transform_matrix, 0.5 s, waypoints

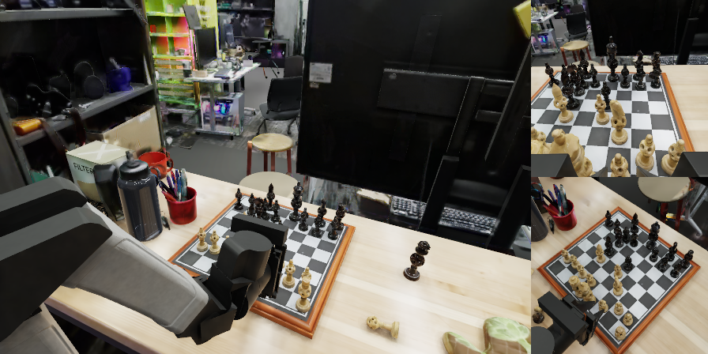R 364 -88 86, 95 5 -31, 4 -100 -2, 31. Camera -73 -256 566, 81 33 -49, 39 -92 3
matrix: 0.308 0.039 0.951 0.364 -0.011 -0.999 0.045 -0.088 0.951 -0.025 -0.307 0.086; gripper: 0.031

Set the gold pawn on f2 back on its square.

matrix: 0.320 0.059 0.946 0.361 0.005 -0.998 0.061 -0.085 0.948 -0.015 -0.319 0.075; gripper: 0.030
